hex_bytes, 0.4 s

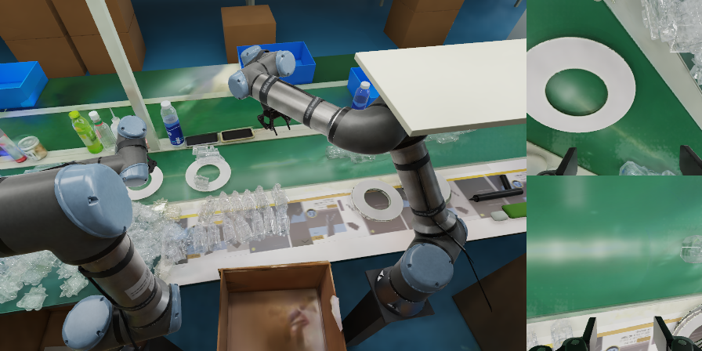R 75 755 853, 37 91 -19, 92 -33 23, 52. L -515 806 673, -47 87 17, -48 -8 -88, 87. Camera 960, 0 77 63, 100 0 0

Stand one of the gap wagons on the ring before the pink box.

80080080080080080067B626BF89897089F96A5000
